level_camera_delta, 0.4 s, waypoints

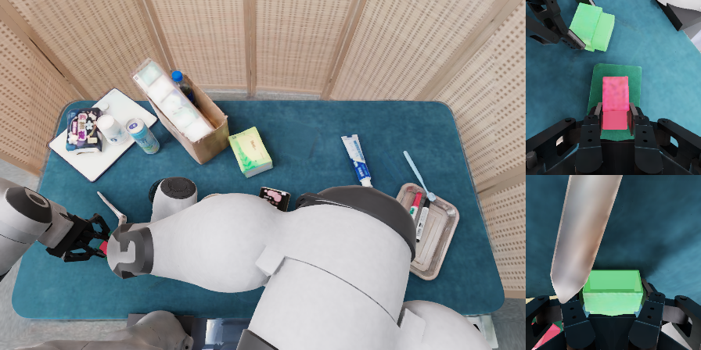R -269 832 69, -33 88 -34, 72 0 -69, 57. L -419 803 93, 40 88 -24, -49 -1 -87, 27. Camera 855, 1 93 36, 100 -2 0

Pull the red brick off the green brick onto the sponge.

R502498499500500500460 L501497500501499499473
